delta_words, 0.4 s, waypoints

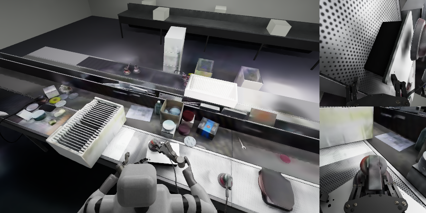R 19 1116 609, -67 26 69, 70 -6 71, 39. L -98 1219 498, 60 63 49, 49 -78 40, 72. Camera 1286, 2 72 70, 100 -3 0

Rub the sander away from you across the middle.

R left 9 down 14 away 2 tipaway 0 close 39 L left 6 down 18 near 6 tipnear 1
